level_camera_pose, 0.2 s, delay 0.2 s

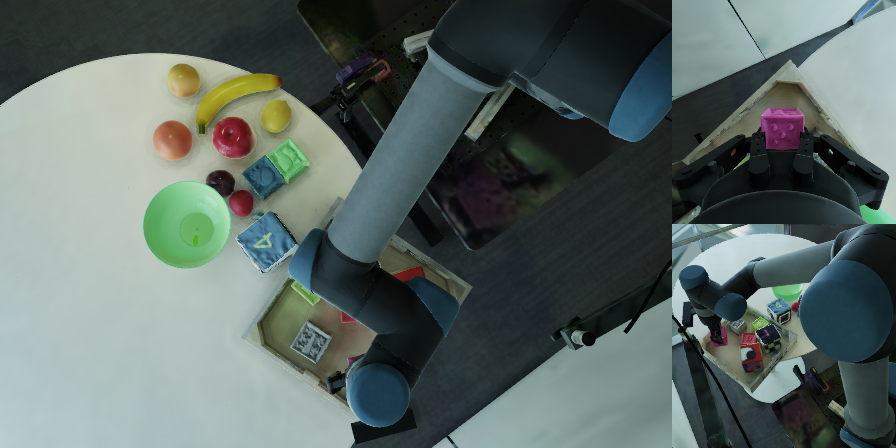R 51 1106 -125, 0 100 0, -97 0 -25, 42. Camera 1200, 0 99 11, 100 0 0
R513776219500600500403500475042

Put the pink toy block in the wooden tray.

R513785219500600500403500475002
